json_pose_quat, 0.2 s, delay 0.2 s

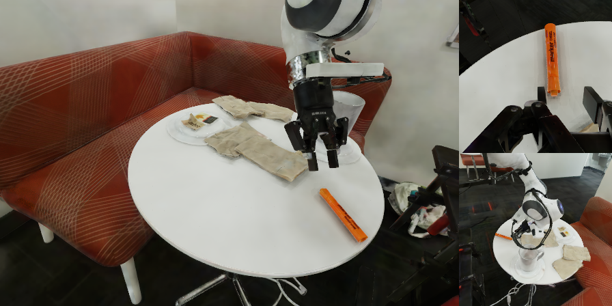R 452 73 64, -49 46 -74, 68 73 0, 45. Camera 461 480 341, 36 -71 -60, -86 -51 8
{"arm": {"position": [0.452, 0.073, 0.064], "rotation": [0.337, -0.341, -0.867, -0.133], "gripper": 0.045}}

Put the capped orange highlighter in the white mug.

{"arm": {"position": [0.411, 0.103, 0.039], "rotation": [0.336, -0.340, -0.868, -0.134]}}
